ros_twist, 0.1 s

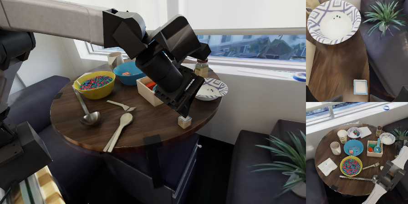R 406 -383 62, 60 -11 -79, -19 -98 -1, 51. Camera 137 -587 335, 54 62 -58, 70 -70 -10

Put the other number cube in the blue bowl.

twist: {linear: {x: 0.015, y: -0.009, z: -0.013}, angular: {x: -0.03, y: -0.03, z: 0.02}}
gripper: {position: 0.051}
